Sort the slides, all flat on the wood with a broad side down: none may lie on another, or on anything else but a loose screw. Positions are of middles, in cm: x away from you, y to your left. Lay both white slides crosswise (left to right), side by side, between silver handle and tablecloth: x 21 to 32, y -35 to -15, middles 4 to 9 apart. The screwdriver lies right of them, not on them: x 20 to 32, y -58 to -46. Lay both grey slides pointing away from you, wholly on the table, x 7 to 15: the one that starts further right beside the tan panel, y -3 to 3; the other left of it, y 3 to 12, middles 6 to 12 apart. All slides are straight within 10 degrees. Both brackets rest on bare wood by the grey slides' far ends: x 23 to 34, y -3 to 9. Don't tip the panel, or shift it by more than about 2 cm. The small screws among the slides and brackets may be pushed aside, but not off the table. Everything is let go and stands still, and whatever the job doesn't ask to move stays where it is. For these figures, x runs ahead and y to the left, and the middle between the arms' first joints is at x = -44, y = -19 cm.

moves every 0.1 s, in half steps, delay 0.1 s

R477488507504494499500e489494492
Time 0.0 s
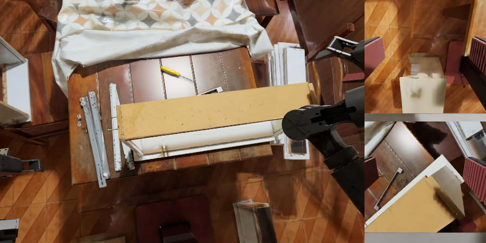C575 R609646326496594533583521448087e577629283 L395721263501600500598499519087e376693220

R410450517513474496500e460478468
R325402518526450492500e429460438
R248362496538434488500e407448407
R201340446547424487500e403444384
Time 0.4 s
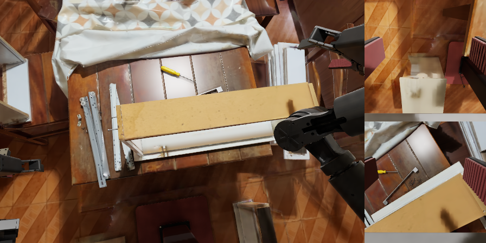C575 R580629329490588547594523475087e569624274 L395721263501600500598499519087e376693220

R310400446528450490500e441464422
R317408413528452490500e450466417
R277392369536444489500e445464396
R344428395526458492500e461474425
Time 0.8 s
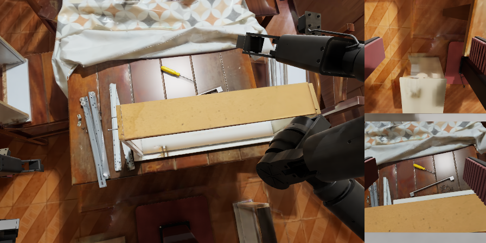C575 R535606312475576560597518518087e556617258 L395721263501600500598499519087e376693220

R389452404519468493500e475482439
R410464417515476494500e481486451
R446480443509484495500e489490468
R486496484
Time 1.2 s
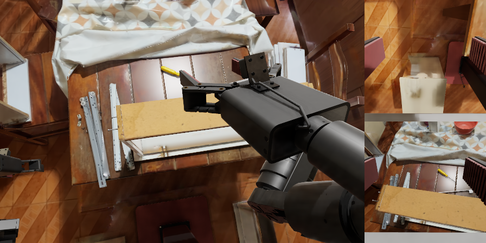C575 R519599298468570563593512534087e551614247 L395721263501600500598499519087e376693220

R495500493
R497500493
R497500493
R495500493
R497502495
hold
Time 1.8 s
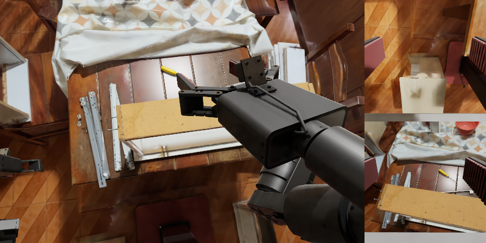C575 R518599298468570563593512534087e551614247 L395721263501600500598499519087e376693220

hold
R493502505502498498500e500506502
R476510523510494498500e500526512
R451524541519488495500e501556522
R424542549528482492500e503584531
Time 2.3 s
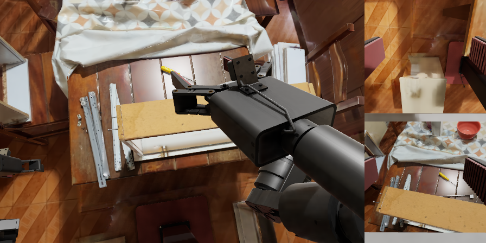C575 R513601302466566567592507539087e551621249 L395721263501600500598499519087e376693220

R396560543531472493500e511608534
R371582523531462493500e517628531
R350608487530454492500e529642525
R341634439525444496500e538650514
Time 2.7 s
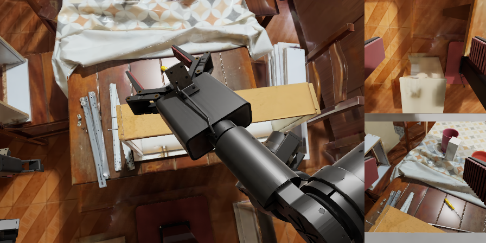C575 R488615306451552570579492561087e555643254 L395721263501600500598499519087e376693220

R343656387516436498500e550654502
R359668337504432503500e556646488
R388664295495432505500e562634477
R424650272487436506500e563620469
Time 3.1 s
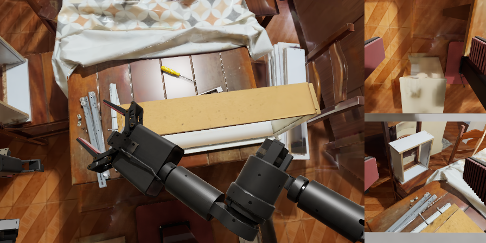C575 R458646275422547542542489590087e565671253 L395721263501600500598499519087e376693220

R456622271481442507500e560600465
R483590293478452509500e554580466
R501558338481466507500e543560470
R507532402487480504500e525534480
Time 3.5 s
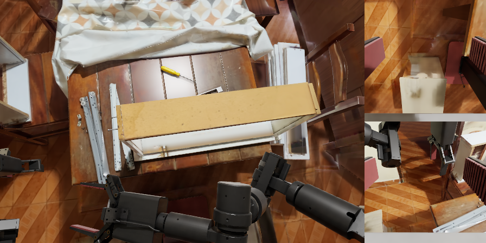C575 R453666233411545507509503600087e575688247 L395721263501600500598499519087e376693220

R504512462494492501500e511514492
R502504490
hold
hold
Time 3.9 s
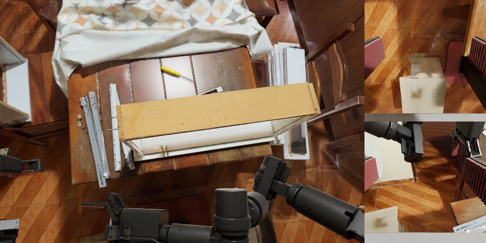C575 R453667229411545502505505600087e578692246 L395721263501600500598499519087e376693220

hold
R500506500e506504503
R503522505500494500500e521514507
R509544507500488500500e545528513
R518568513498486502500e570542517
R528584516496486501500e593550516
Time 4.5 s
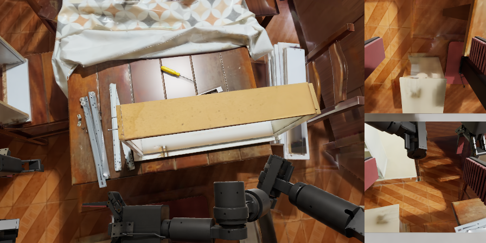C575 R454674229410544495497505600087e587696247 L395721263501600500598499519087e376693220

R542598519493486503500e611552513
R554602518489486504500e630552508
R567606523487488506500e645546502
R579602528485492508500e655536494
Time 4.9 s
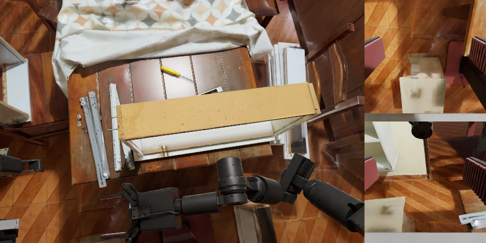C575 R464693232409539483486510598087e611705249 L395721263501600500598499519087e376693220

R588598534483500507500e662524487
R595592541483506505500e659510480
R600588546483510505500e654496473
R599582552485514504500e644484472
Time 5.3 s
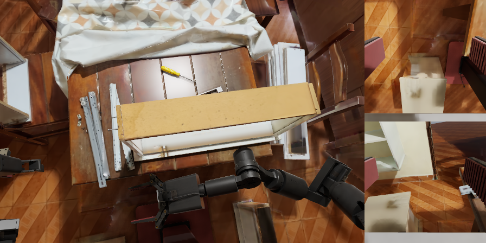C575 R482710239407531481486519597087e641708245 L395721263501600500598499519087e376693220

R597578553486518500500e628476473
R587568550488518498500e609470474
R576558544492516497500e586470479
R559546535494512497500e563474485
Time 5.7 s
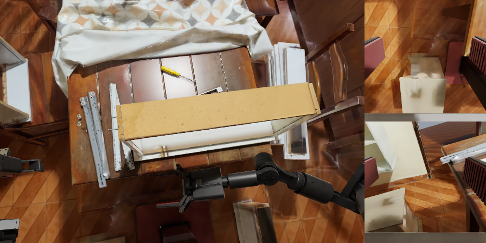C575 R499723249405529490498526597087e662704241 L395721263501600500598499519087e376693220

R537528522496508497500e538484492
R517512509e517492497
R504504501
hold
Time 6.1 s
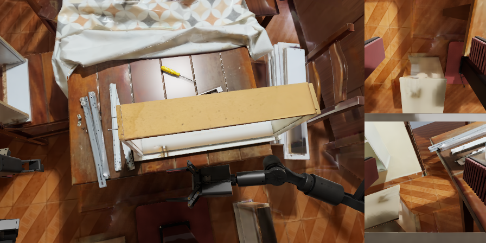C575 R504726252405530493501527596087e668702239 L395721263501600500598499519087e376693220

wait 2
R496500516504502501500e496502499
R485504558514506500500e477512503
R472508617527512496500e454522509
R463504674537518494500e429530513
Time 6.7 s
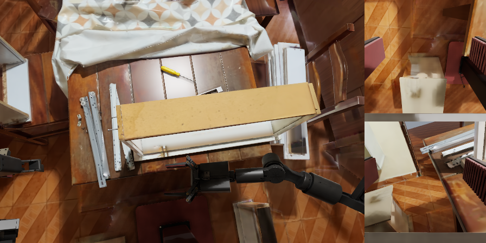C575 R501728264405532500505517598087e663704240 L395721263501600500598499519087e376693220

R462498719544524493500e410532517
R473492753542532488500e392530520
R489488767537536483500e379524522
R508488762531538481500e371516523
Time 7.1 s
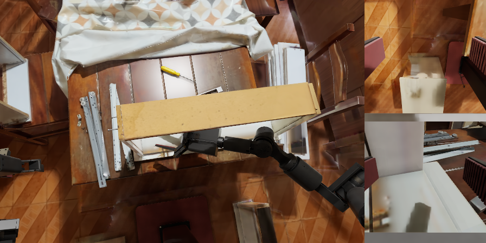C575 R497728313412537529526486596087e644709244 L395721263501600500598499519087e376693220

R524498740521538481500e369506520
R535512706511534479500e372496517
R539526664501530480500e379488514
R532534618493526483500e393484510
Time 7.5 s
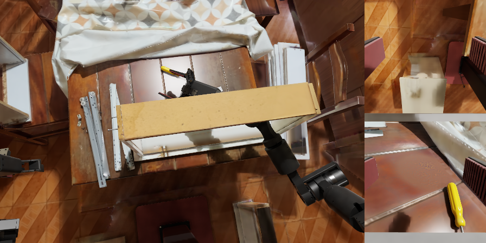C575 R504731357428545553544470585087e620710247 L395721263501600500598499519087e376693220

R525540577490520486500e412482507
R513534545491512491500e435484502
R505524521493506495500e460490500
R501508506e482494501
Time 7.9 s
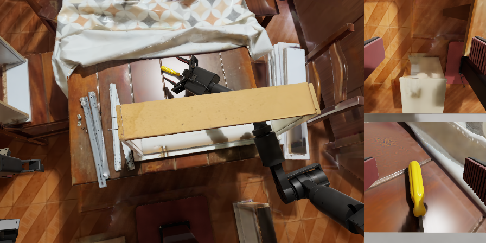C575 R508738368438554557551471581087e606707248 L395721263501600500598499519087e376693220

hold
hold
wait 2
R495508503493496503484
R491516507485492504484
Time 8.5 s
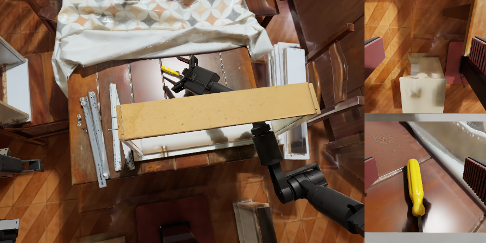C575 R507739368437554555550474583083e605705251 L395721263501600500598499519087e376693220

R490522511479488507468
R488524512478486509482
R494528511483492505482
R497530508490498502495
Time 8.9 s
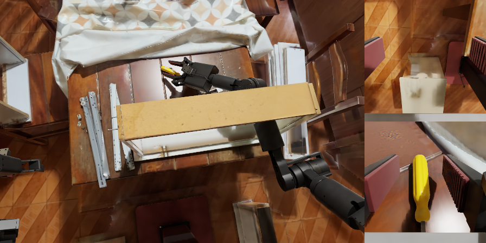C575 R506744370431558542544487589047e605701259 L395721263501600500598499519087e376693220

R497520504
R500510502
R500504500500500500460
R500504500502500500460
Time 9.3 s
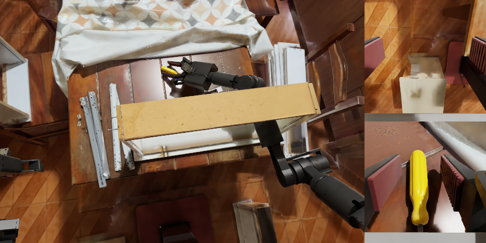C575 R505746370430558541544490589032e604699261 L395721263501600500598499519087e376693220

R502504500502500500468
R500502498500500500484
R500500498500500500484
R500502498500498500484
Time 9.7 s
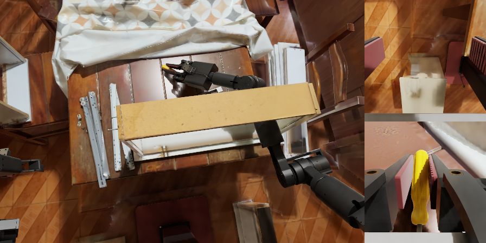C575 R505746371430558542544489589017e604699260 L395721263501600500598499519087e376693220

R500484498
R500466500
R500458500
R500454502
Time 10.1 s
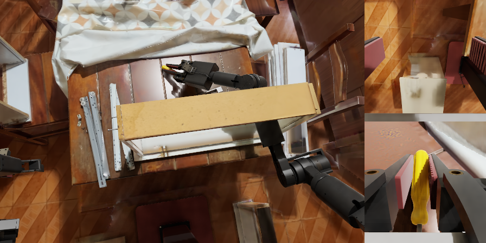C575 R505742370430559540543490590017e605699261 L395721263501600500598499519087e376693220

R500472502
R502490502
hold
hold
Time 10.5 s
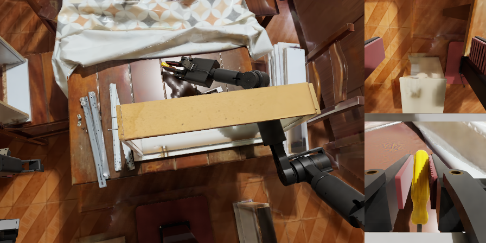C575 R505738370430558541543489590016e605700260 L395721263501600500598499519087e376693220

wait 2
R520500503502510498490
R538500506507520495490
R571500511513534492490
R597498515516544490490
R621502519518552487490
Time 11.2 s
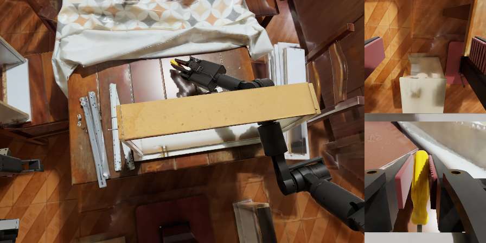C575 R519737373444558560562481576016e605706250 L395721263501600500598499519087e376693220

R632500522518556487490
R638502521514556488490e483520429
R638506521508554489490e487510455
R637506527504546486490
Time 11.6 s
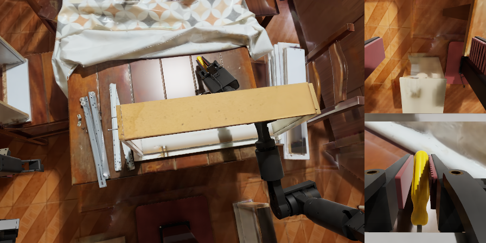C575 R548738378479554581585470543016e601711235 L395721263501600500598499519087e376693220

R632508526501542492490
R618512524499538496490
R602516520499534496490e509498520
R561526513500520498490e536506526
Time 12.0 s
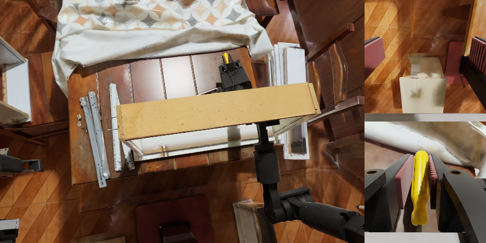C575 R572740383504555583593468516016e597710233 L395721263501600500598499519087e376693220

R529534509501506494490
R508524503
R502512500e536506518
R500504500500500500514e547506523
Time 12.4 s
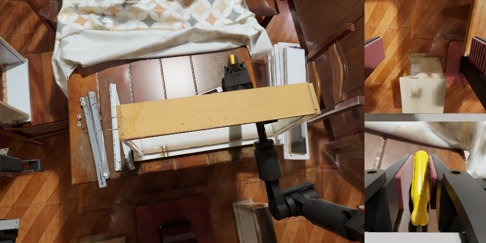C575 R575745384508555583593467513016e602711236 L395721263501600500598499519087e376693220

R502498502501498496512
R500498500500498498511
Re509500505
hold
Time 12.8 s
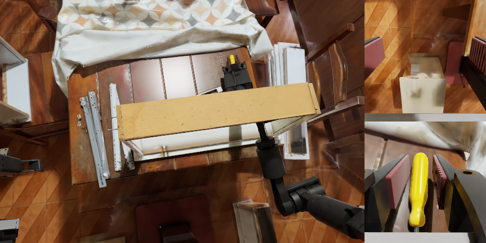C575 R575745384508554584593465514026e606711238 L395721263501600500598499519087e376693220

hold
hold
hold
R495478491508498503510 L519504511504500499500
R493456483513496506510 L537508522510500500500
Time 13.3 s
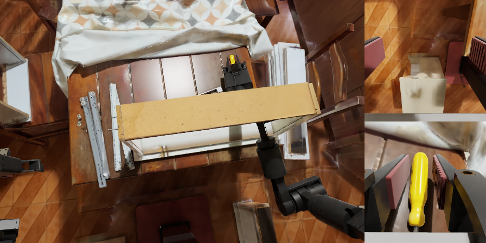C575 R575743383507553585593466514028e610713235 L396721264501600501598498519087e376693220

R485442453528492512514e559528432 L567516539518500499489e500504490
R475436425542490519509e573534392 L589522550525502498489e504508486
R477458426535490511508 L605526557525504496483
R485472443525494506505 L616528562523502493492
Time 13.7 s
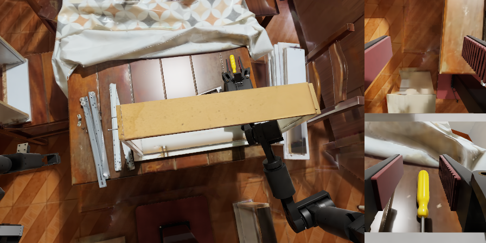C575 R571731372497532595595473512042e618717223 L413724274503598518598493519071e379695219

R490486470514498504500e530504474 L619528565521502493488
R496500487e539502512 L620528563523502495492
L614528560525502496488
L609528557527502496494
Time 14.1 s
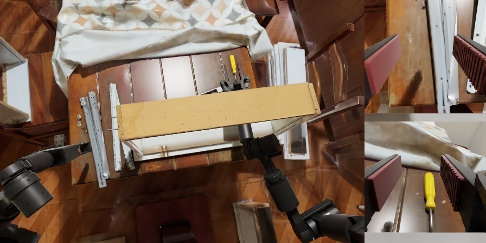C575 R570730368496526596596474511044e623718217 L437729288507594535598486516057e388700219

L597526551529500498489
Re525498520 L592526547529500498494
Re531498525 L566528532524500500494e528528462
L540530518518500501500e519526456
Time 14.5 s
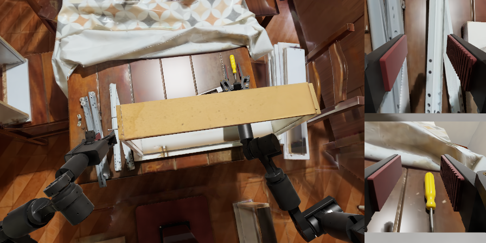C575 R570730368496526596596474511044e625718219 L455734299508584553597482514045e394704215

L517520505508500501500
L504508499
hold
hold
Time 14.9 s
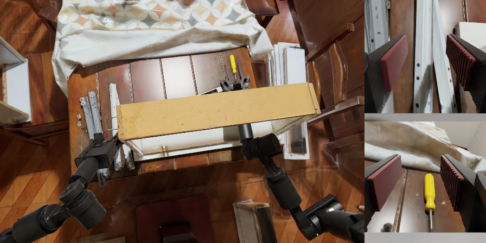C575 R570730368496526596596474511044e626717220 L457737299508583556598482513044e396707211

hold
hold
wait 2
L500516514
L500530528500502500500
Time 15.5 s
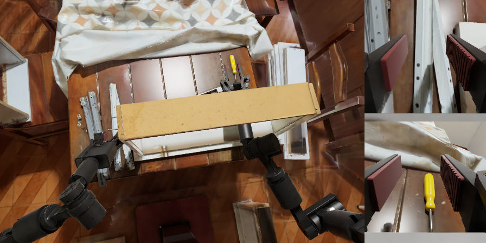C575 R570730368496526596596474511044e627717221 L457738300508583556597482513044e395707210

L499540520
L499542506
L498528498
L498510498
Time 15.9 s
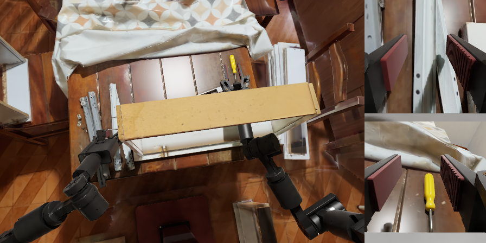C575 R570730368496526596596474511044e627717221 L457745303508583556598482512044e394707209

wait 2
L500502500
L500504500
hold
L500504500
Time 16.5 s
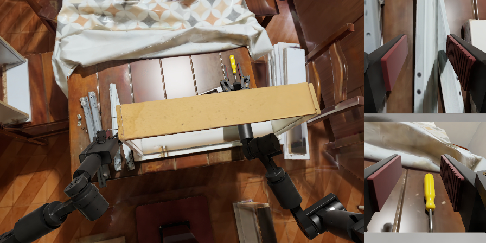C575 R570730368496526596596474511044e627717221 L457745303508583556598482512044e394707208

L500504500
hold
L500504500e506506489
L500504500e508508487
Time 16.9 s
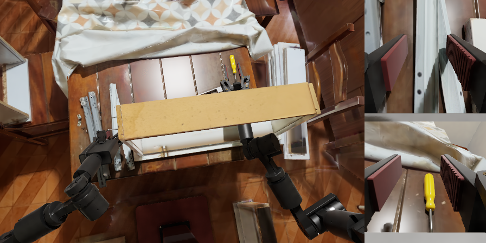C575 R570730368496526596596474511044e627717221 L457746303508583556598482512044e394708208

L500504498
L500504500
L500500500
hold
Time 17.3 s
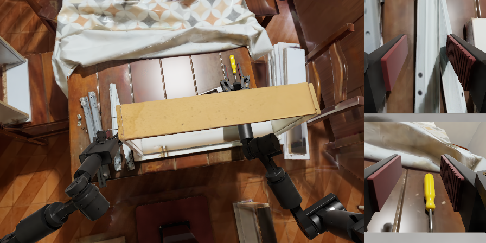C575 R570730368496526596596474511044e627717221 L457746303508582556598482512044e395708207

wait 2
L500496500500500500492
L500492502500500500492
L500494502500500500460
L500498500500500500466
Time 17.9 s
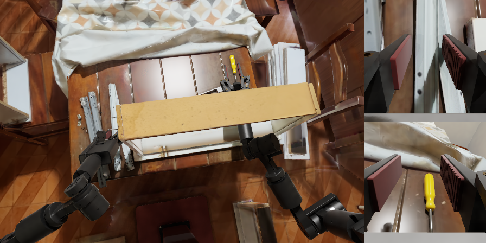C575 R570730368496526596596474511044e627717221 L457745303508583556598482512026e395708207

L500500500500500500476
L500500500500500500476
L500500500500500500476
L500484500
L500468500
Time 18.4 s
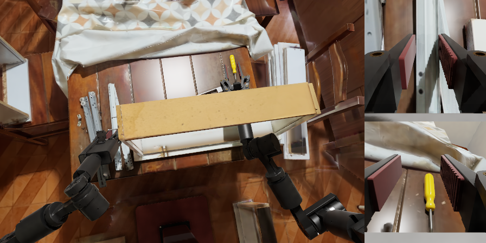C575 R570730368496526596596474511044e627717221 L456745302508583555598482513026e395708208

L500460500
L502458502
L502476502e515502508
L502490502e510504498
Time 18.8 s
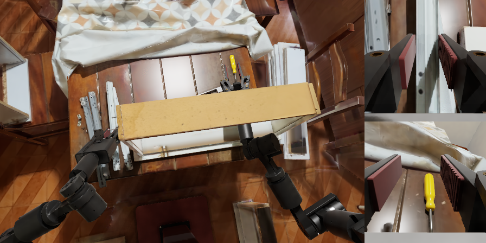C575 R570730368496526596596474511044e627717221 L457738302508583555598482512026e397707211

hold
hold
hold
L498498512502510502490
L494498525501518506490
